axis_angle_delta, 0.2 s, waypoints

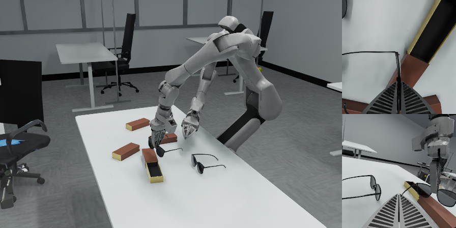R 316 112 105, 55 82 -17, 82 -49 29, 0. L 502 149 100, 12 -29 -95, 95 32 2, 5. Camera 983 1685 861, -32 -88 -34, -94 35 0

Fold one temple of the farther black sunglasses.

right position: 1.1 2.4 -0.6; rotation: -0.35 -0.90 0.28 0.1
left position: 1.6 3.3 0.7; rotation: -0.38 -0.10 0.92 14.2; gripper: 0.0
